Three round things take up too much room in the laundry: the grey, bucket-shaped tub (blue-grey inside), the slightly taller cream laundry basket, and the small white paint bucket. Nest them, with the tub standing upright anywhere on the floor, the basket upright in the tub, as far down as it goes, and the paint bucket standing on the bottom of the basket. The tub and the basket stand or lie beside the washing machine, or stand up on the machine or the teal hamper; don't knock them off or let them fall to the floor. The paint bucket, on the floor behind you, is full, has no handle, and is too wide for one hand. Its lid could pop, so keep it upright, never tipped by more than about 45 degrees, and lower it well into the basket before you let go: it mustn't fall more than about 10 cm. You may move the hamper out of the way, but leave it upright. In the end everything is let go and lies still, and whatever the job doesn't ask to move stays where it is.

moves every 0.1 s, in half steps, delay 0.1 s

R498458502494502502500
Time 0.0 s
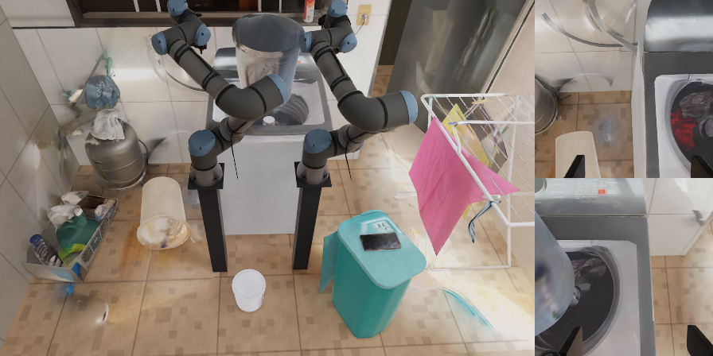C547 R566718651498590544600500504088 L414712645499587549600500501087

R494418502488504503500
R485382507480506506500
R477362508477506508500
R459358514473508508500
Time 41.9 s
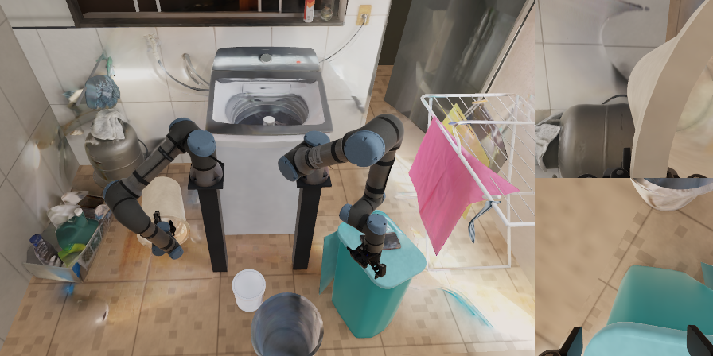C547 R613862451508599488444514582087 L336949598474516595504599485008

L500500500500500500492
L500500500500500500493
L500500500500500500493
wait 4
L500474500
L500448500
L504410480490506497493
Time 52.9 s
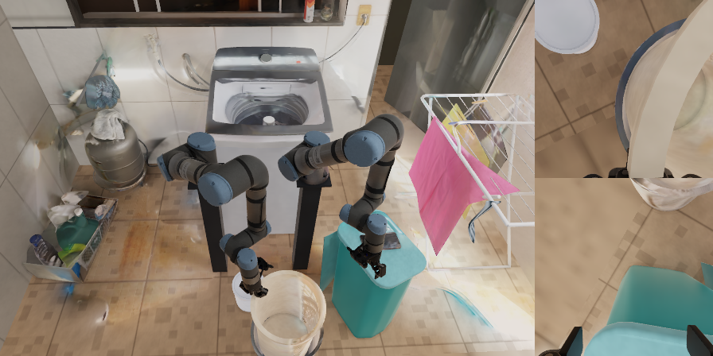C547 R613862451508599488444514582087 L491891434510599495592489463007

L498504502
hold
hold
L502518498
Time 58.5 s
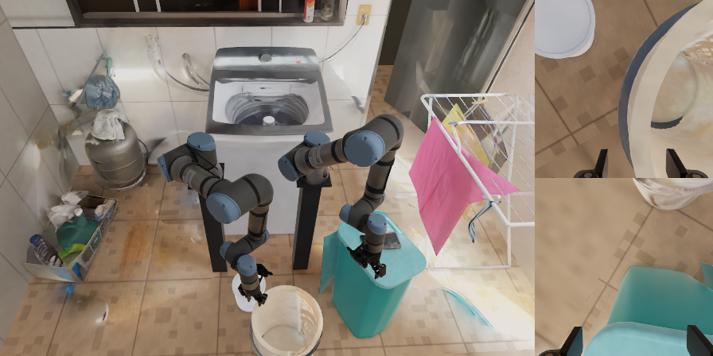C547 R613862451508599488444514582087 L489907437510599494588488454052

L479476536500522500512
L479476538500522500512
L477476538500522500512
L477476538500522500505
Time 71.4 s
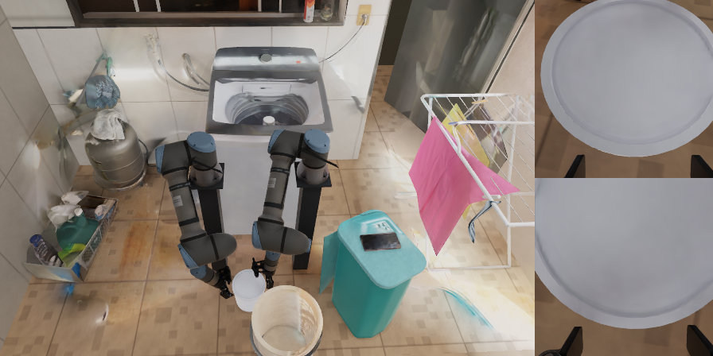C547 R502982500488599497478500598087 L456983490549586511522500402087

R498522502 L502522502
R498520502 L500520502
R500516502 L500516502
R498514500 L500514502
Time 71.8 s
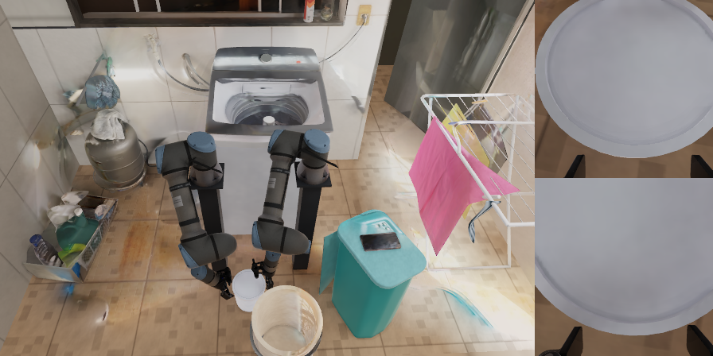C547 R501985500488599497478500598087 L456985490549586511522500402087

R498512500 L502514502
R496512500 L504512504
R496510500 L504512504
R496510500 L504510504
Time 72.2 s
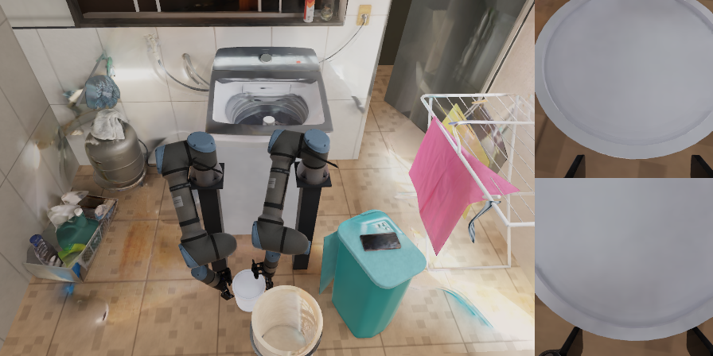C547 R501986500488599497478500598087 L457987490549586511522500402087

R496510500 L504510502
R496508500 L502510502
R496508500 L502508502
R498506500 L502508502
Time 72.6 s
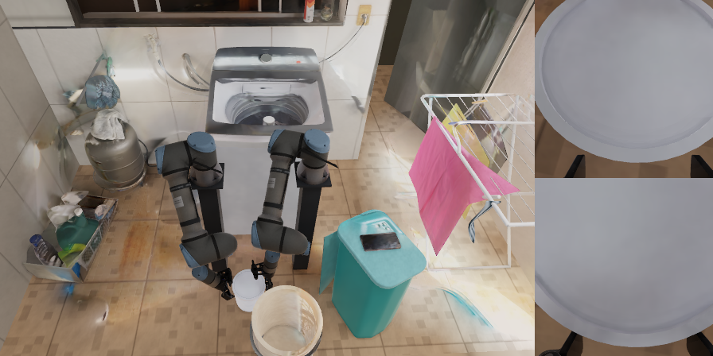C547 R500987500488599497478500598087 L457988490549586511522500402087

R496506500 L504506502
R496504500 L504504502
R494502501 L506502503
R494502501 L506502503
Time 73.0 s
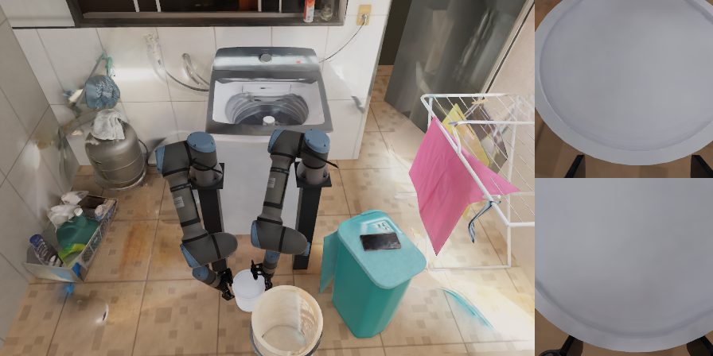C547 R500988500488599497478500598087 L458988490549586511522500402087

R496500500 L504500502
R496500498 L504500502
R496498498 L506498501
R494498497 L506498501
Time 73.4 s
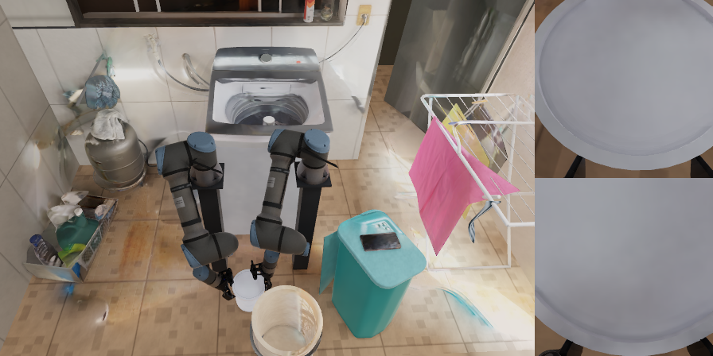C547 R499988500488599498478500598087 L458988490549586511522500402087

R496498496 L504498502
R496498496
R498498496
R500498496
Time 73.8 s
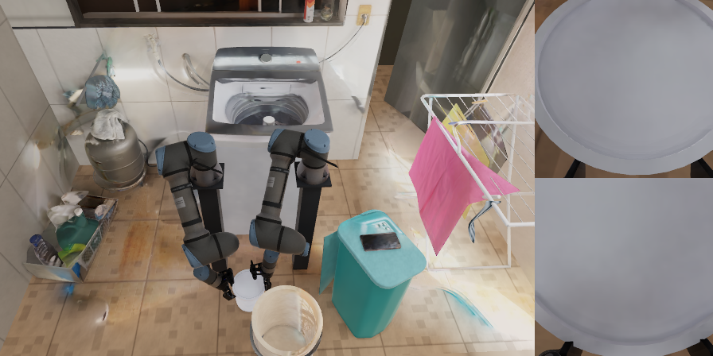C547 R499988500488599498478500598087 L459988490549586511522500402087

R500498496
R500498496
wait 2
R498498498 L502500502
R496498498 L504500502
R496498498 L504500502
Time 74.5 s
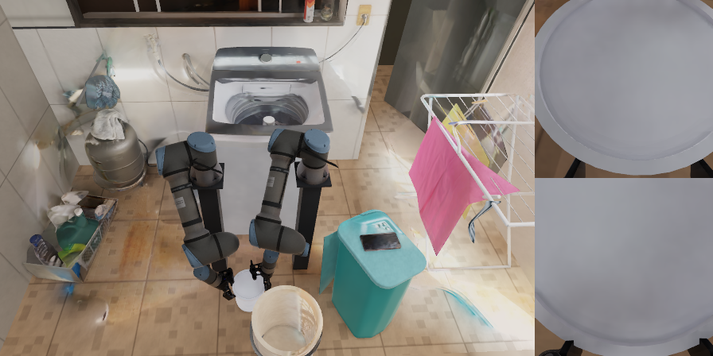C547 R499987500488599498478500598087 L459988490549586511522500402087

hold
hold
hold
hold
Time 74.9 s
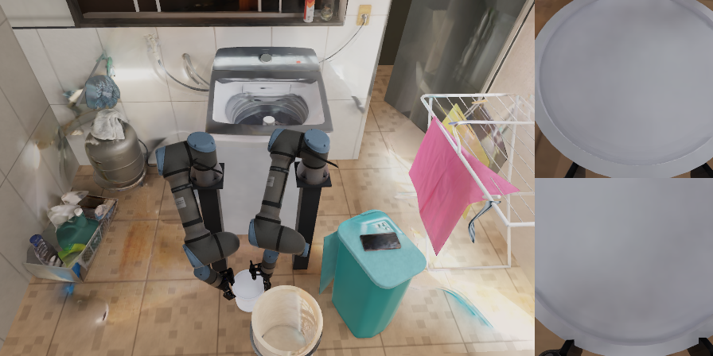C547 R498987500488599498478500598087 L459988491549586511522500402087

R496498498498500502500 L504498502502500498500
R492496499498500504500 L508496501502500496500
R492486499 L508486501
R492478497 L506476501
R492478497 L506476501
R493482493 L508478495
R493488491 L508484495
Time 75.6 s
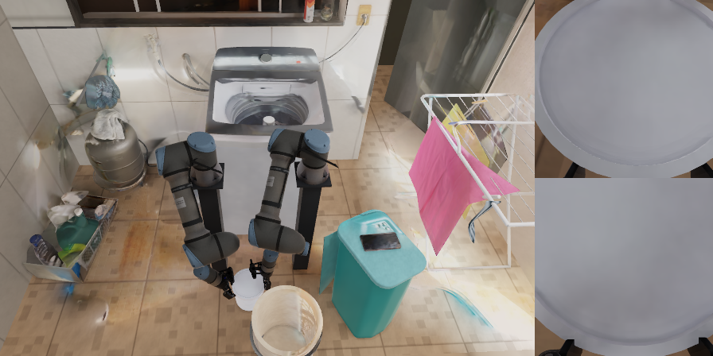C547 R498985501488599498478499598087 L459986491549586511522501402087

R493492491 L508490495
R493494491 L508492495
R493496491 L508494495
R493496491 L508494495
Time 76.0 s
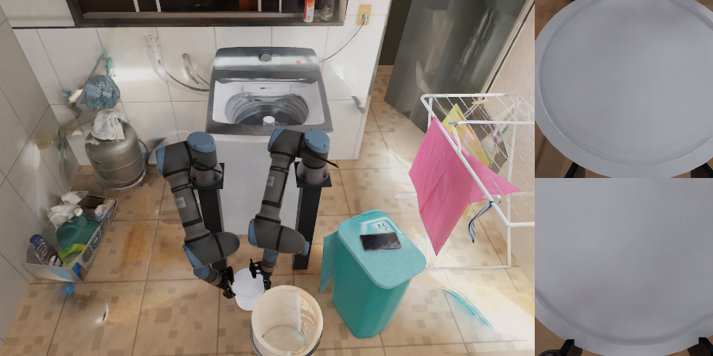C547 R498985501488599498478499598087 L459985491550586511522500402087

R493496491 L508494495
R491484485 L503482488
R488470479 L500468482
R481442465 L491440469
R474418456 L486416459
R470400448 L480398452
R465388443 L477386446
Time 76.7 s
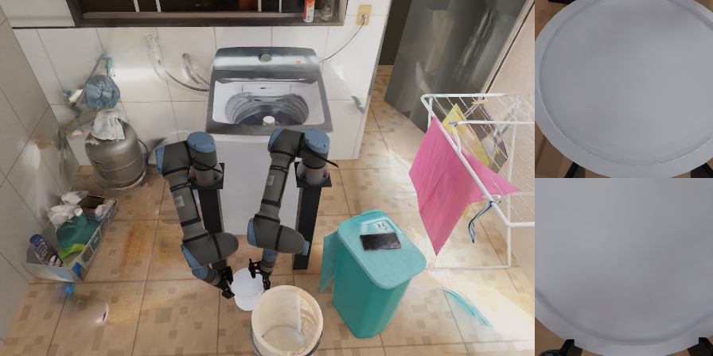C547 R496978497488599498478499598088 L458979488550586511522500402087

R465382441 L475380444
R463380439 L475378442
R463378439 L475376444
R463378439 L475374444
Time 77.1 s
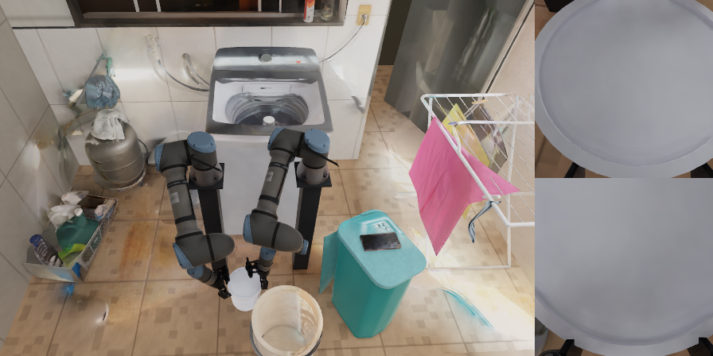C547 R493964491488599498478500597088 L454965481549586511522500402087

R463376441 L475374444
R465376443 L477372446
R468374449 L480370454
R470372454 L485368459
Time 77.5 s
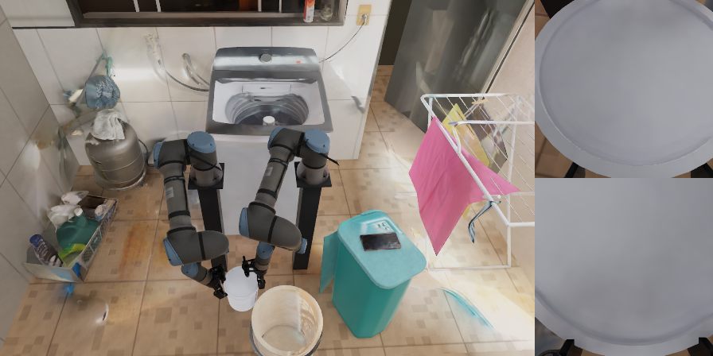C547 R489949484488599498478500597088 L450950475549586511522500402087

R477384464 L489380469
R480396472 L494392476
R484424479 L499422484
R487450485 L501448490
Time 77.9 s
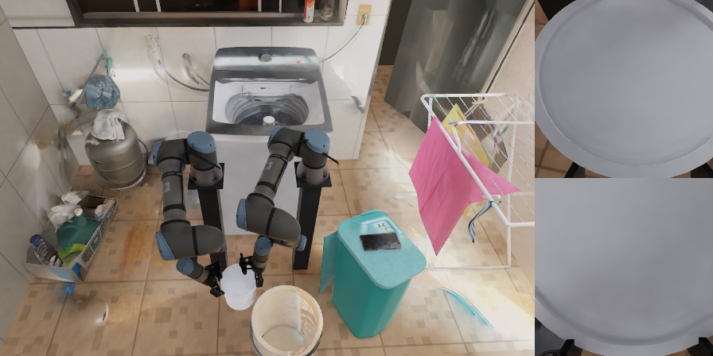C547 R488936481488599498478500597088 L449937471549586511522500402087

R489472489 L503470494
R491484491 L504482498
R491492493 L506488498
R491494493 L506492498
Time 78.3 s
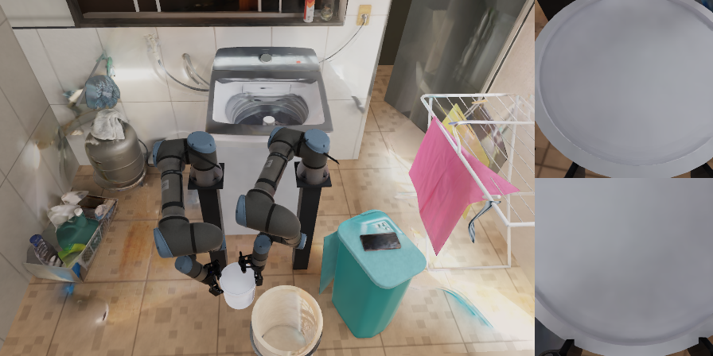C547 R487933480488599498478500597088 L448934471549586511522500402087

R492496495 L506494499
R492496495 L506494499
R491480493 L504478496
R491464489 L501462494
R489432485 L499430488
R486402481 L497400484
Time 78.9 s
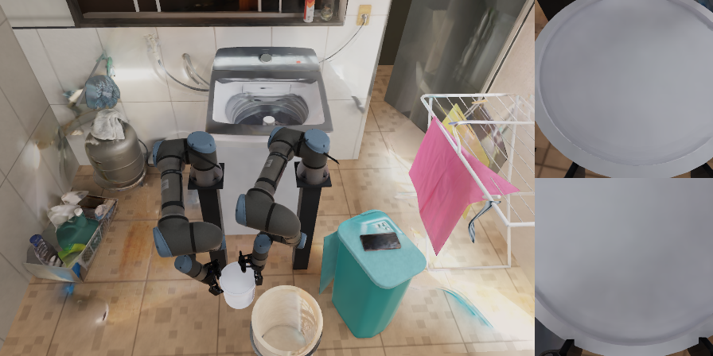C547 R487930480488599498478500597088 L448931470550586511522500402087

R484380477 L494378482
R484366475 L492364481
R482358475 L492356481
R482356475 L492354481
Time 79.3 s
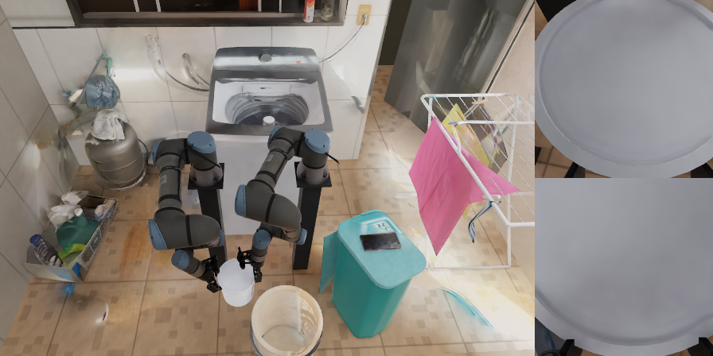C547 R486916477488599497478500597088 L447917468550586511522500402087

R482354475 L492352481
R484354475 L492352481
R486352477 L498350480
R490352477 L500350482
